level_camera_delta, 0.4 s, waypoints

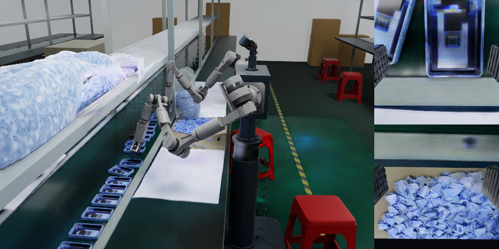R -121 733 2220, -2 100 2, 12 -2 99, 81. L -273 772 1640, -29 96 3, 15 2 99, 81. Camera 831, 0 34 94, 100 0 0

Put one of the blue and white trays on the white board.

R500500500500500500500 L482512554502499509500
